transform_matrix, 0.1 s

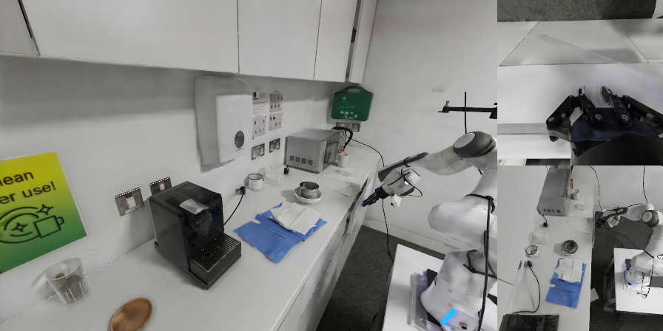R 367 -564 -118, 59 1 -81, -1 100 1, 44. Camera 228 786 590, 60 -72 -36, -77 -64 -1
matrix: -0.806 -0.010 0.592 0.367 -0.003 1.000 0.014 -0.564 -0.592 0.010 -0.806 -0.118; gripper: 0.044

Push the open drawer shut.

matrix: -0.793 -0.007 0.609 0.387 -0.007 1.000 0.002 -0.569 -0.609 -0.003 -0.793 -0.120
